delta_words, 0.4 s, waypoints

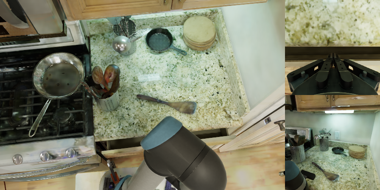R 142 1273 268, -3 96 27, 99 0 11, 1. Camera 1227, 0 93 38, 100 0 0

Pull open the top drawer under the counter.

R right 4 down 1 near 29 tipnear 3 close 1
